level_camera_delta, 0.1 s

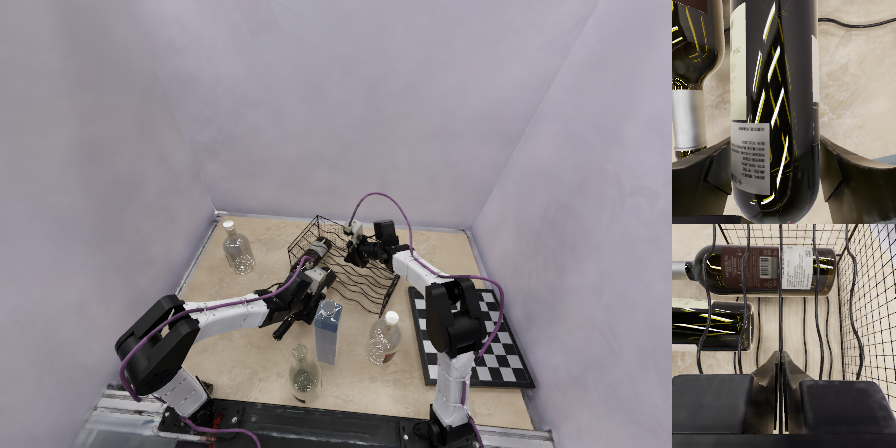R 60 751 562, -74 53 42, 50 1 87, 3. L -83 816 417, 29 76 58, 85 8 -52, 74. Camera 873, 2 72 70, 100 -3 0

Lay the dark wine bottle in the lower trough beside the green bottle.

R500504501500500500497 L495502494502499501459
